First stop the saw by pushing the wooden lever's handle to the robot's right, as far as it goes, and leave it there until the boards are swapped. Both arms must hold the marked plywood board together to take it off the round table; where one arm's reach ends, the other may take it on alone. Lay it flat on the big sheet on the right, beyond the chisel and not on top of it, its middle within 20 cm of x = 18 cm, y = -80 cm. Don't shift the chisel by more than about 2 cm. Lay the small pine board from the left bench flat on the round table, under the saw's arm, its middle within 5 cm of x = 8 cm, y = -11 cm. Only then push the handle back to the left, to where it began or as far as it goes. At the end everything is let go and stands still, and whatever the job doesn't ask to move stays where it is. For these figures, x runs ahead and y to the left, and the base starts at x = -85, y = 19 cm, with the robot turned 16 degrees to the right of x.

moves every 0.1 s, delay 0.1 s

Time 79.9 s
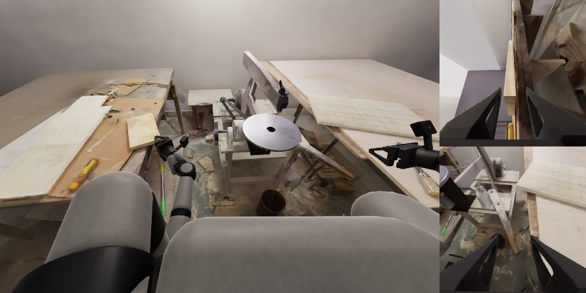C546 R648596338484555582598500519059e605587229 L425617375431501573500600498045e470609257

R500498500 L498492505501500500460
R500498500 L501494502500500500470
R500498500 L501496502500500500483
R500498500 L501496502500500500483
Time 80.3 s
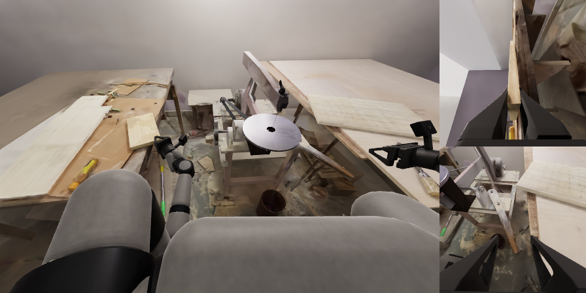C546 R648596338484555582598500519059e605587229 L424616376431500573500600499018e470608259

R500498500 L501496501500500500483
R500498500 L500496501
R500497500 L500496501
R500497500 L500489501
R500498500 L500482501
R500498500 L504474503500503500490
R500497500 L508467505501507502490
R500498500 L514468508502514503490
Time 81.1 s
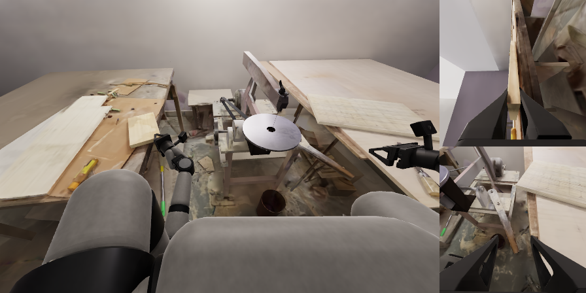C546 R648596338484555582598500519059e605587229 L425612378433504574503600497018e468608259

R500498500 L520473512502520503490
R500497500 L525478513501523501490
R500497500 L526477512501524501490
R500498500 L527472510502524502490
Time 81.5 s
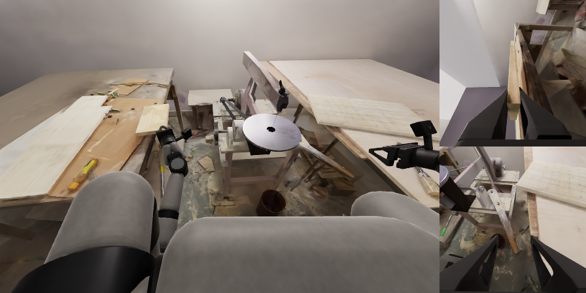C546 R648596338484555582598500519059e605587229 L435604383457503590502600497018e460608254

R500498500 L529471509502523502490
R500498500 L537472507502524502490
R500498500 L540471506502524502490
R500498500 L543467504502524501490
